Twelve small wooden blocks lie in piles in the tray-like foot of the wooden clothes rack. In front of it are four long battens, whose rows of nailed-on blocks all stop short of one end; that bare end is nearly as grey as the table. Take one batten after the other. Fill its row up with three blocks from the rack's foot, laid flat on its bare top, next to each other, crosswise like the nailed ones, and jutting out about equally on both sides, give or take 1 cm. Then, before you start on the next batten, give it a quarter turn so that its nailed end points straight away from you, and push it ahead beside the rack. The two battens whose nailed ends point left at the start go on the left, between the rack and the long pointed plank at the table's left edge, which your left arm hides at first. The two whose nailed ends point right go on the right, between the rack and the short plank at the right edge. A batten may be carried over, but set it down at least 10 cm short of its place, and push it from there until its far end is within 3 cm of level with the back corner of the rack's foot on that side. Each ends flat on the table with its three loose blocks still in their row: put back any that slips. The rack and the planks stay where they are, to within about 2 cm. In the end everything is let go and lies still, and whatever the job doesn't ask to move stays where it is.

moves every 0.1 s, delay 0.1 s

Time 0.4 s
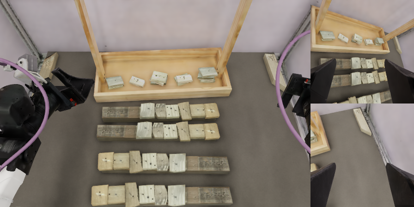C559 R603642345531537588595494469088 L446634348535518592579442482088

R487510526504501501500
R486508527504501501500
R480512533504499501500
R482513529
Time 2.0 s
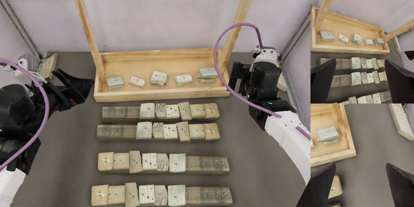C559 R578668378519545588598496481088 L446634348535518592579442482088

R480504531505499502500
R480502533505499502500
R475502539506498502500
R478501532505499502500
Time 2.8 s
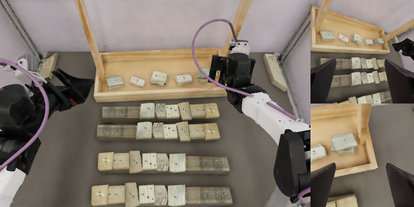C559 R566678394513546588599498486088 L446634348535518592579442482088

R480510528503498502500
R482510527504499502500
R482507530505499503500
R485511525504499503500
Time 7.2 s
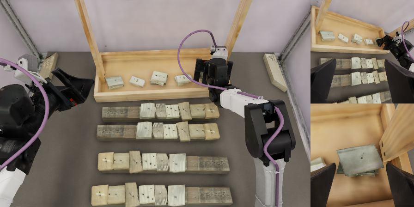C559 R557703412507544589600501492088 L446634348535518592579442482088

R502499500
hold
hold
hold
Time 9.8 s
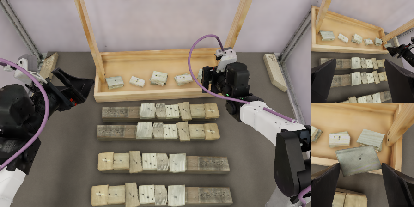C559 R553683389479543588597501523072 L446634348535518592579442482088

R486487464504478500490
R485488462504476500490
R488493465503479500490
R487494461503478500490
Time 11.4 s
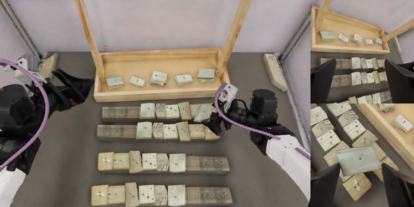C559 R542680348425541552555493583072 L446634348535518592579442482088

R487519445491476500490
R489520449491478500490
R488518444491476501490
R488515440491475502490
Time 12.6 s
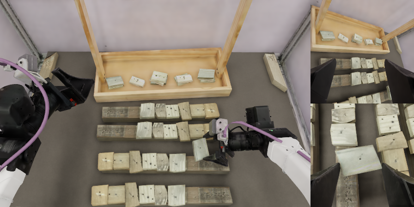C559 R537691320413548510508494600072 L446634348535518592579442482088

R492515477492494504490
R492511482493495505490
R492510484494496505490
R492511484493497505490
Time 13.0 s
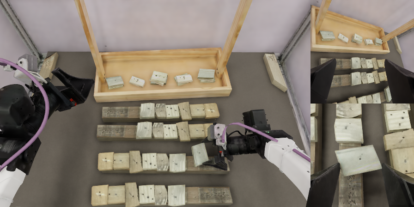C559 R537694318413549507505495600072 L446634348535518592579442482088

R493512484493497505490
R493510484493497505490
R493508484493497505490
R493505484493497505490
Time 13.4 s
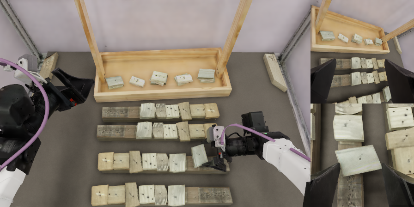C559 R537697318413549507505495600072 L446634348535518592579442482088

R493502484493497505490
R493502484493497505490
R493502484492497505490
R493502484492497505490
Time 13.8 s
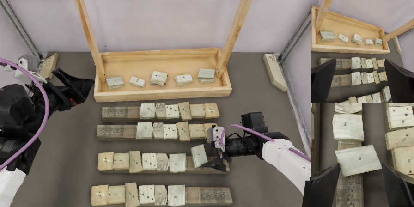C559 R537697318413548506504495600072 L446634348535518592579442482088

R494502485493498504490
R495501487494498503490
R497500491496499502490
R499498496
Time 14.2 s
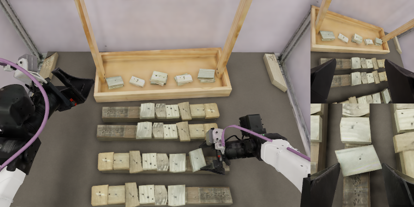C559 R535698314411545502502501600072 L446634348535518592579442482088

hold
hold
hold
R501500502
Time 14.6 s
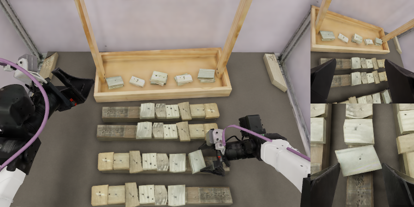C559 R535698314410545501502502600072 L446634348535518592579442482088

R501500502
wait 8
R500500501501504499490
R499501501501508500490
R499503501501514500490
R498503503502518500490
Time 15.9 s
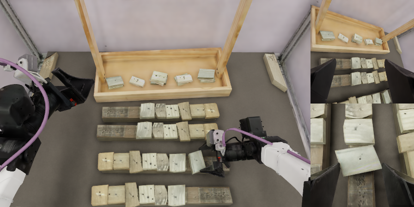C559 R535698313410544504506502600072 L446634348535518592579442482088

R496505508502515499490
R495505512502511499490
R495506515502507499490
R496509511502505499490
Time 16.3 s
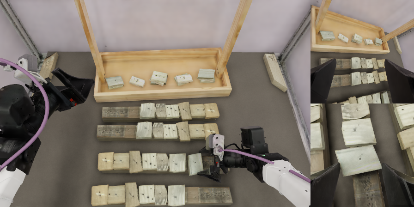C559 R534699313411543515517501599072 L446634348535518592579442482088

R498509507501504498490
R497509505501503498490
R496508505501503498490
R497508504
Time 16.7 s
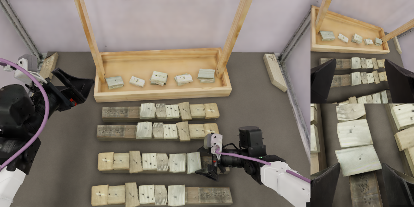C559 R532701314411543517519501598072 L446634348535518592579442482088

R499507504
R500505505
R500504504
R501504503
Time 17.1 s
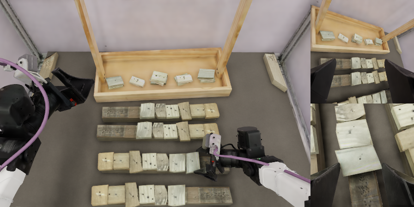C559 R532702314411543517520501598072 L446634348535518592579442482088

R501504503
R501504502
R500503501
R500502500
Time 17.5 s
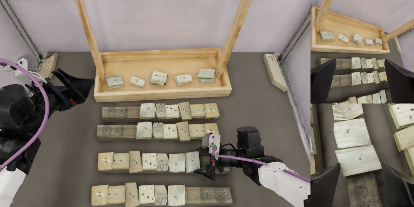C559 R532702314412544518520500598072 L446634348535518592579442482088

hold
hold
hold
hold
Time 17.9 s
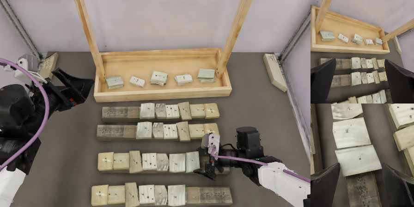C559 R532703315412544519521500598072 L446634348535518592579442482088

R500500500500500500517
R500500500500500500517
R500500500500500500516
hold
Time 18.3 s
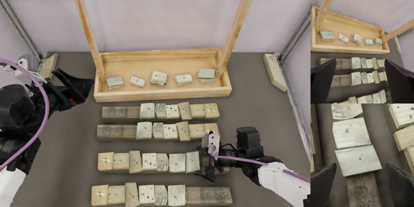C559 R532703315412544519521500598088 L446634348535518592579442482088

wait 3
R500493502503500501500
R500487503506500501500
R500478503506500501500
R500472502505500501500
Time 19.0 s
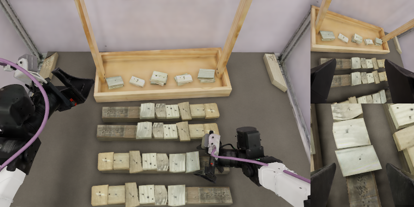C559 R532701315412543520521497598088 L446634348535518592579442482088

R501468505500502500500
R502465509494505499500
R505469524494512500500
R508475534494518500500
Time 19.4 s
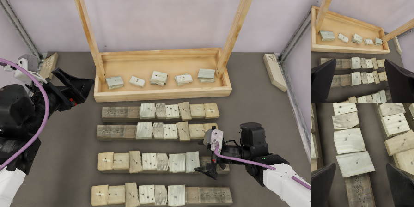C559 R532692318413543523524497597088 L446634348535518592579442482088

R508485530495517500500
R509488539498520500500
R510489548501522500500
R509489544502519500500
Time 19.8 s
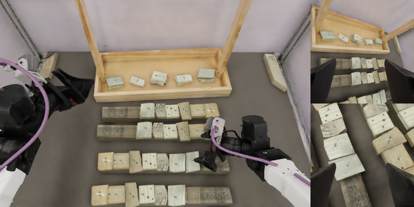C559 R534691325418546533539503592088 L446634348535518592579442482088

R509487550504521501500
R510485555505523501500
R509485549506520501500
R510484553506522501500
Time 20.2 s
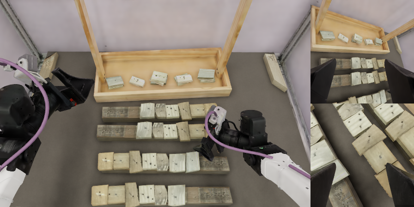C559 R536692336426548547556505583088 L446634348535518592579442482088

R511483555506524501500
R509482549507520500500
R509483552507521500500
R510483553507523500500
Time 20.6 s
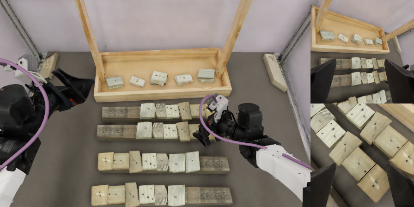C559 R539693345435548559569504573088 L446634348535518592579442482088

R508482547506520501500
R509482551506522501500
R511481553507523501500
R509481548507520501500
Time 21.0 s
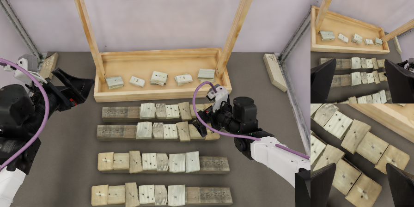C559 R541693356447549569581504559088 L446634348535518592579442482088

R510482550507522501500
R511482551507524501500
R509481546507520501500
R511481549507522501500
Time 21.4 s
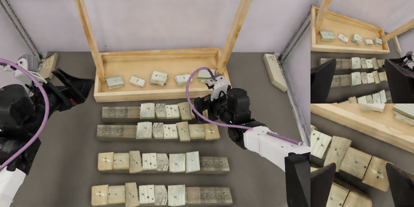C559 R544693370463549579591502541088 L446634348535518592579442482088

R513482550507524500500
R511481545507520500500
R511483546506522500500
R514485546505524500500
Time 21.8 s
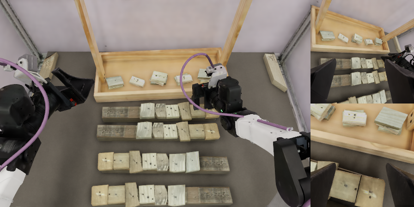C559 R546692379476548584596502527088 L446634348535518592579442482088

R512484541505521501500
R513487542504522500500
R515491541503524500500
R513490537503521500500
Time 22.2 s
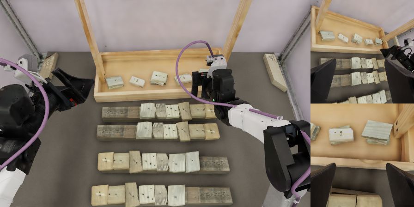C559 R549691393493546589600501507088 L446634348535518592579442482088

R513492537503521500500
R515495532502521500500
R514493534502520499500
R513497529502517499500
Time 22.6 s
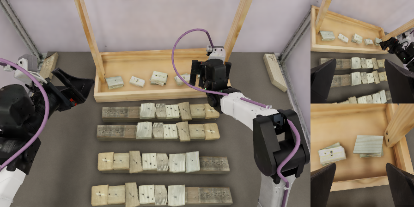C559 R551692403509545589599502490088 L446634348535518592579442482088

R512500521501513499500
R511501517501511499500
R510499516502509499500
R509496514503508499500
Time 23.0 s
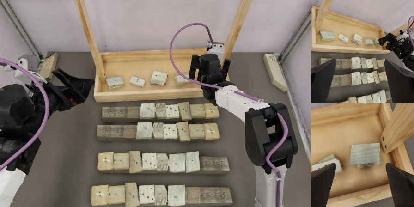C559 R553695408516546587598501481088 L446634348535518592579442482088

R509495512503506499500
R509495511503505499500
R509495511503504500500
R509496512503504500500
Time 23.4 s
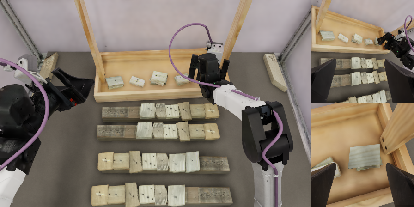C559 R553697410518547587598500479088 L446634348535518592579442482088

R509495511504504500500
R507492511504504500500
R507489510504503500500
R507486510505503500500
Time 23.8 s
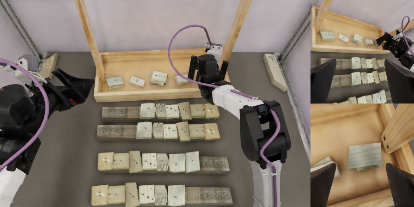C559 R553700410518548586598500479088 L446634348535518592579442482088

R507485510505503500500
R507485510505503500500
R507487509505503500500
R506491506503503500500
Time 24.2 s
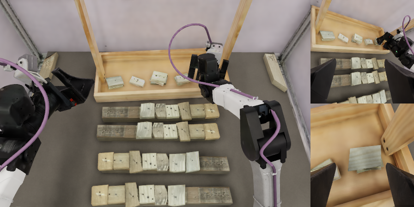C559 R553698411519546587598501479088 L446634348535518592579442482088

R504496503
hold
hold
R499502499
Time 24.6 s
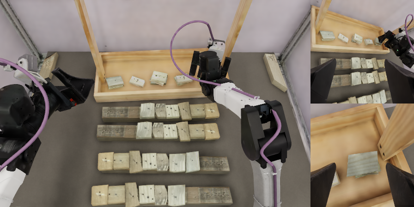C559 R555695413521544587597501476088 L446634348535518592579442482088

R499503499
R499502499
R499501499
hold
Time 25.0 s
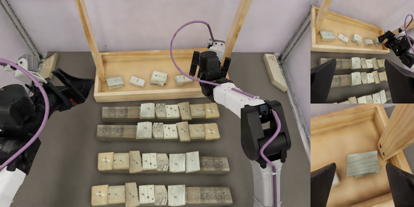C559 R555696412521544587597501476088 L446634348535518592579442482088

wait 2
R502507502
R504513504500500499500
R504513504
R504515505
R503511506
R502505507
